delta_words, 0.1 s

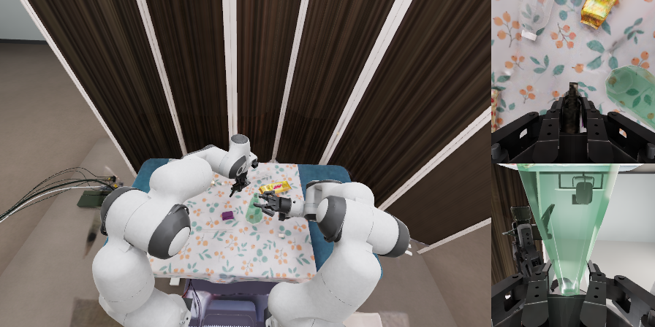R 79 863 494, -98 -16 11, -11 0 -99, 37. L -7 879 593, 1 100 1, 69 0 -73, 21. Camera 1077, 2 77 64, 100 -3 0

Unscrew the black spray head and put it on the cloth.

R left 2 down 2 near 3 tipright 1 close 37 L down 83 away 7 cw 1 tipleft 1 close 21
